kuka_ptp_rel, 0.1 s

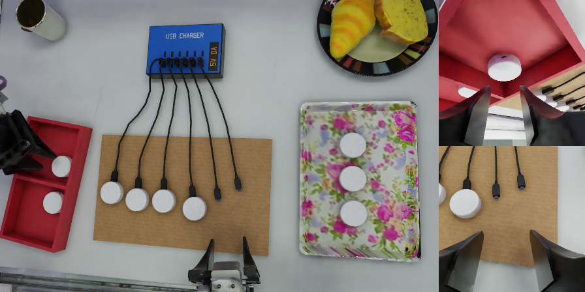R joints 79 74 20 5 63 49, 182 -101 61, 93 12 -36, 11 -99 -4, 60. L joints 6 113 88 -66 5 -32, 341 308 66, -2 -10 -100, 62 -78 7, 36. Camera 300 -206 705, 11 19 -98, 2 -98 -19

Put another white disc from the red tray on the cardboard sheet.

R: PTP_REL {A1 0.00, A2 0.00, A3 0.00, A4 -0.06, A5 0.00, A6 0.00}
R: GRIP(59.5)
L: PTP_REL {A1 0.00, A2 0.00, A3 0.00, A4 0.00, A5 0.00, A6 0.10}
L: GRIP(54.9)
